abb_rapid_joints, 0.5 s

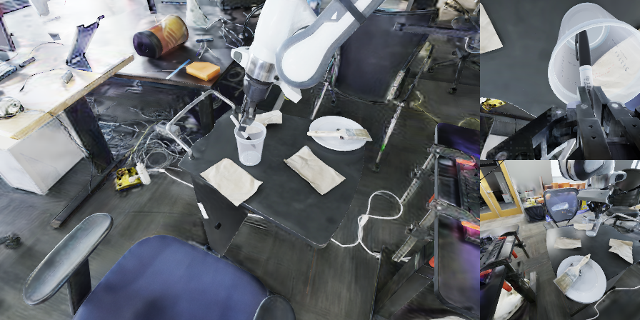R joints -9 42 12 -104 -4 162 -24, 709 38 123, 25 10 -96, -42 91 -1, 10. Camera 428 600 591, 33 -64 -69, -89 -45 -2
MoveAbsJ [-9.0,42.1,11.5,-104.2,-3.6,161.5,-24.2], vmax, fine, tool0;
g_MoveTo 10.3;

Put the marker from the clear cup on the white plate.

MoveAbsJ [-12.1,27.9,13.2,-106.4,-3.3,143.1,-24.6], vmax, fine, tool0;
g_MoveTo 0.0;
